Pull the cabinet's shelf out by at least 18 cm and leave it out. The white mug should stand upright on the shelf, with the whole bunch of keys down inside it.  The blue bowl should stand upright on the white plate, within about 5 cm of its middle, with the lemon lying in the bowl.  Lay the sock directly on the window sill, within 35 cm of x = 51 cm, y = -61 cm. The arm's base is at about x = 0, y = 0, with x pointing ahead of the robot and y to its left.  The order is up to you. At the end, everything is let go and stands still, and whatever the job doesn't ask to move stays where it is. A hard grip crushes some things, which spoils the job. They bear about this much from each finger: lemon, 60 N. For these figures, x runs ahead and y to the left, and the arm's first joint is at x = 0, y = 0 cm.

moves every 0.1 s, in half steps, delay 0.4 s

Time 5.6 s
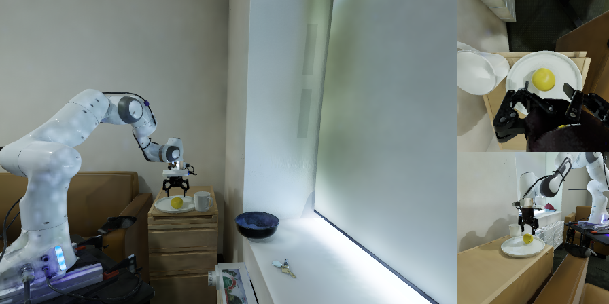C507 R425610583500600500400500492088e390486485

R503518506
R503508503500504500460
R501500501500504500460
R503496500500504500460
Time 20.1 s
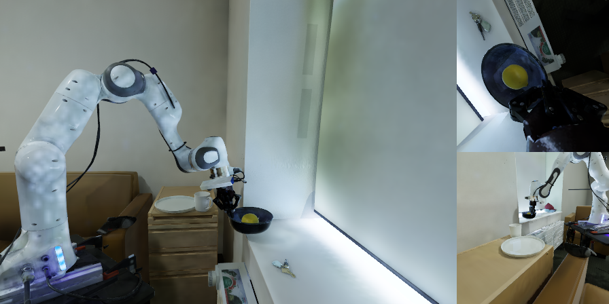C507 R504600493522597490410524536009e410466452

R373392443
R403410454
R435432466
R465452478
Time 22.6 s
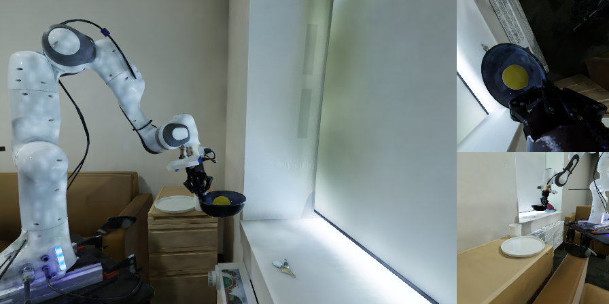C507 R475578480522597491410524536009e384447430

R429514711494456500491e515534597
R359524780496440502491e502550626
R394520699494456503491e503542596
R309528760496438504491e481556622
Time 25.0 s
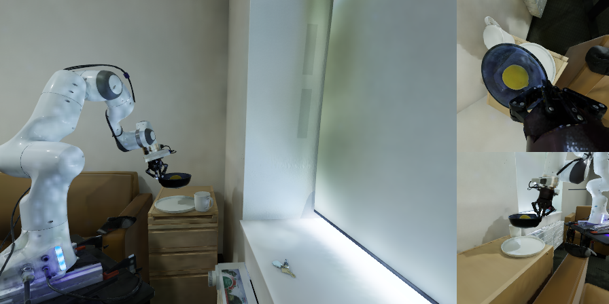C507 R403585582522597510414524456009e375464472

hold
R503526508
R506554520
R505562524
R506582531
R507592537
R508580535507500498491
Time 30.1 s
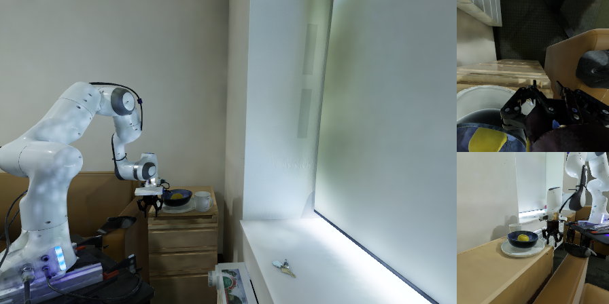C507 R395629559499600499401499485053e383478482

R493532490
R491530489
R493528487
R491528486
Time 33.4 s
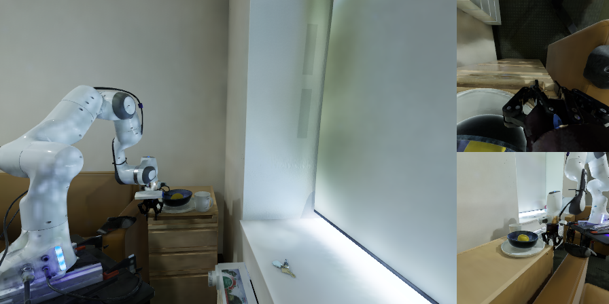C507 R395633560501600501401501488043e382481485

R506506371490498505490
R507506374492498503490
R508506370492498503490
R508506370493498504490
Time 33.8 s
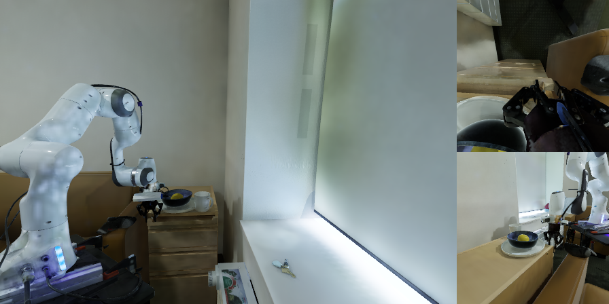C507 R396633554502600503401502488042e382478483

R505506378493498504490
R505506378494498503490
R505506378494498503490
R505506387494498503490
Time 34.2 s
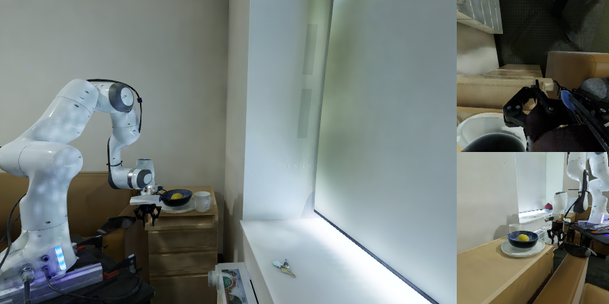C507 R397633540502600502401502488042e384474479

R505506384496498504490
R504506382496498504490
R504506388496498504490
R503506398494498503490
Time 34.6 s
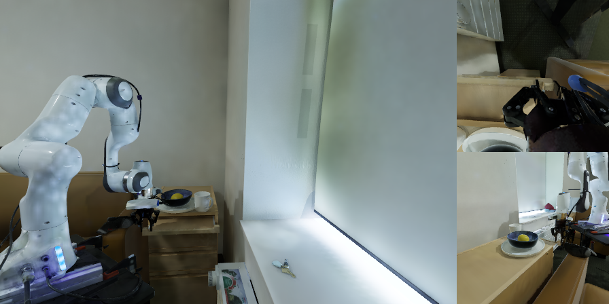C507 R399633526502600502401502488041e385470475

R500506409493498504490
R498506432494498503490
R496506449494498503490
R493506466494498503490
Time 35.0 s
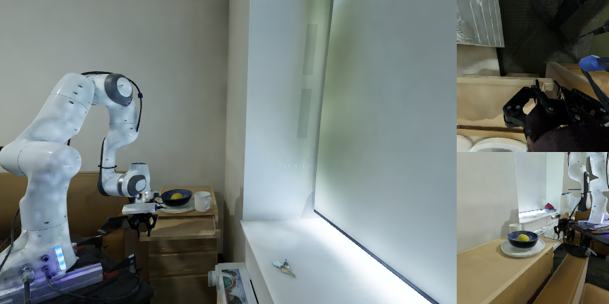C507 R401633513502600502401502488041e387468472

R492506479496498504490
R491502489496498504514
R490498496496498504510
R490494496496498504510
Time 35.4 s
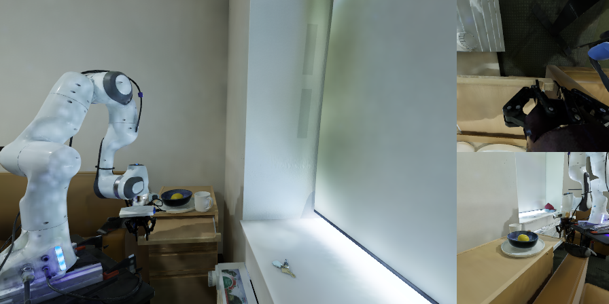C507 R402633505502600502401502488041e388467470

R491490497496498504505
R496472499
R499454499
R518418522
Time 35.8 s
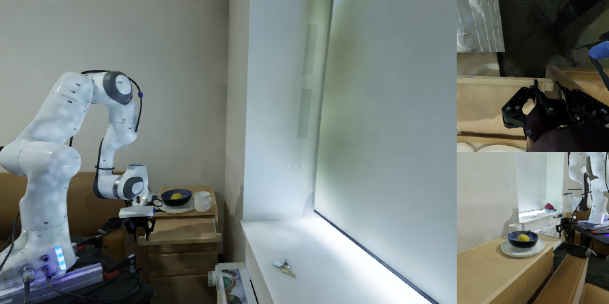C507 R402633504502600502401502488047e388466470

R535386547
R559370575497498500500
R575366593
R580372601497496497496
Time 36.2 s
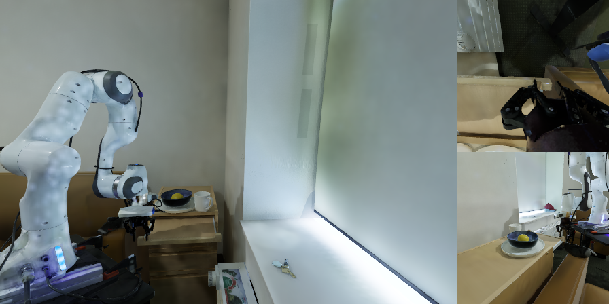C507 R401632505500600501401501488051e388465469

R578382604
R576390606496496499493
R575396607
R569414599497496500495
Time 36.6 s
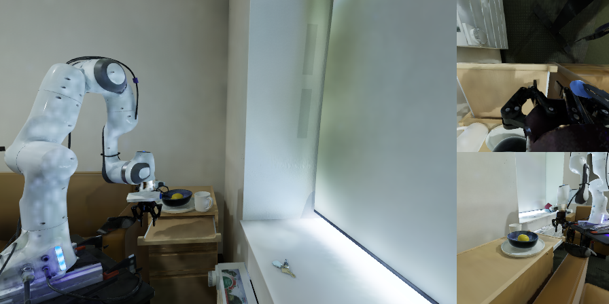C507 R408618515501600501401501489051e387458459

R563432590
R559448583496496502500
R543470563496496504500
R544484567496496504500
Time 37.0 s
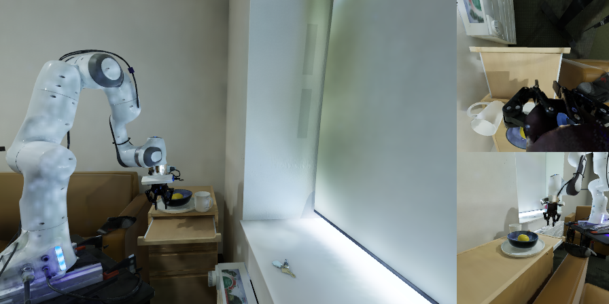C507 R419603531504600502401504489043e386455455

R549492571494496506500
R556494581496496504500
R548494568496496504500
R551496571496496504500
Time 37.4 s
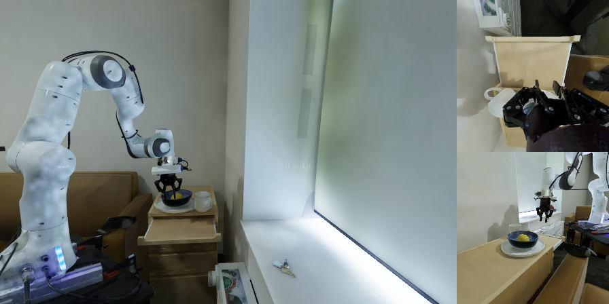C507 R427596542506600502401506489042e387457457

R554494574494496503500
R562492583494496503500
R553492569494496503500
R556492572496496502500
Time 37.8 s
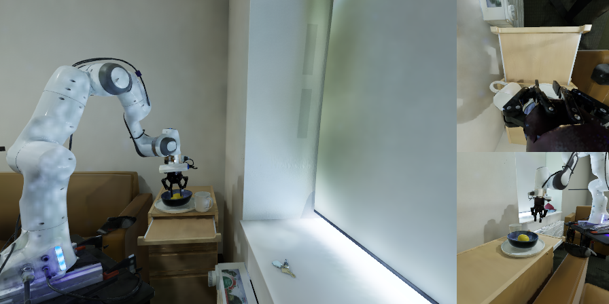C507 R433596551506600502401506489042e391461462

R556494572496496502500
R556492572496496502500
R553490569496496502500
R540490551494496503500
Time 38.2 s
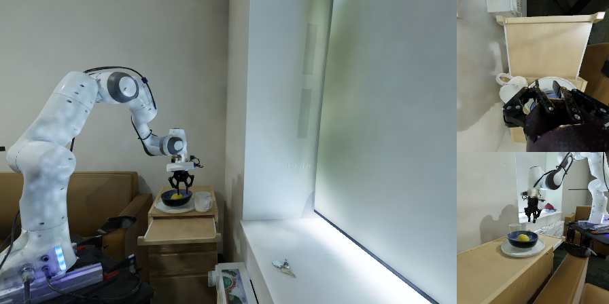C507 R440596561506600502401507489042e394468468

R542470554494496503500
R547450561494496503500
R538450553497496503500
R528460537497496503500
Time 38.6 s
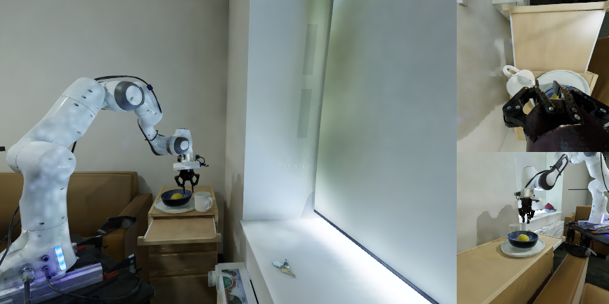C507 R445596569507600502401507489042e397473473

R513478521497496503500
R507486510496496504500
R504488504496496504500
R506486503496496504500
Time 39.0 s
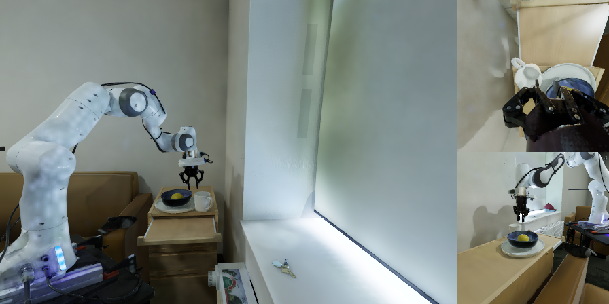C507 R451593576507600501401507490042e399479476

R503484503497496506500
R501488501
R500494500
R501500499
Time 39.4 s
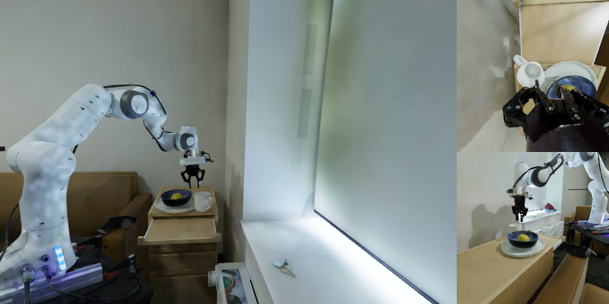C507 R452592578507600501401508489042e399481477

R500504497
R500504497
hold
hold
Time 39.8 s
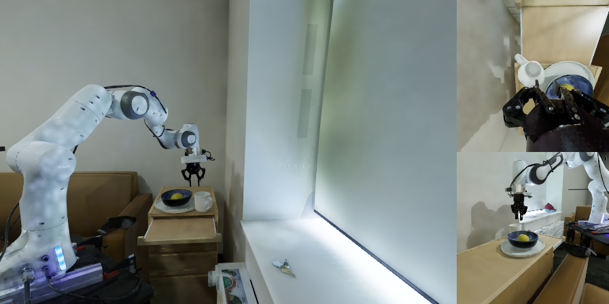C507 R452590579506600500401506487042e399481478

hold
hold
hold
hold
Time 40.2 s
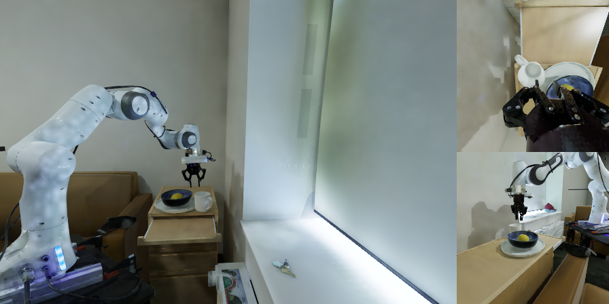C507 R453591578505600500401505487042e400482478

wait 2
R501528501
R500558503
R502562504
R502582507
R505588510
R507574510
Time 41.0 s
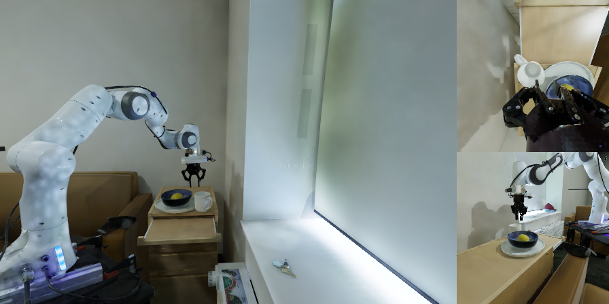C507 R452591578505600500401504487042e400482478

R509560511
R512546511503502494500
R513530512503502494500
R514522511503502494500
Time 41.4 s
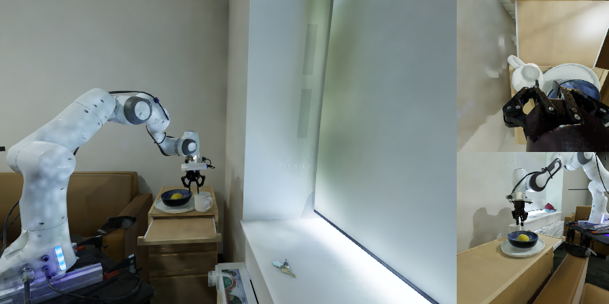C507 R451602578503600499401503487042e401486480

R513514510503502494460
R512508508503502494460
R510506507501500493461
R511504505501500493470
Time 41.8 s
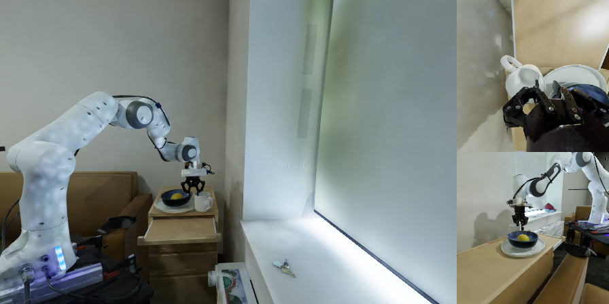C507 R451609578503600499401503487042e402490481

R510502504501502493479
R510502504501500493488
R504504501501500496494
R501504501501500496494
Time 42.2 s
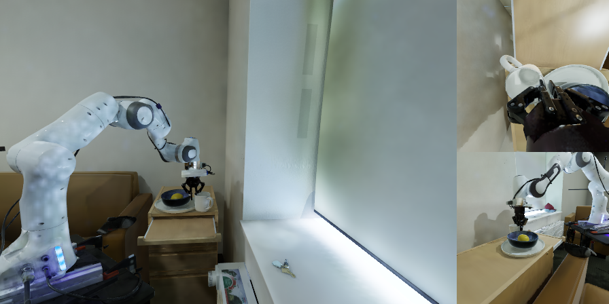C507 R451609578503600500401503487016e402490482

R501492501501500496494
R501480501
R501464501
R501448501
R503450500
R501456499
R498468493
R497476492
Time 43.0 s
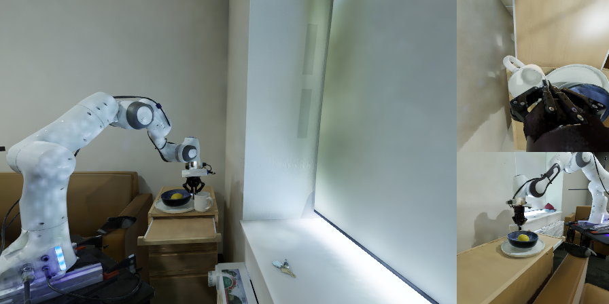C507 R452609578503600500401503487006e402490482

R497480489
R497480489
R495480490
R497484492
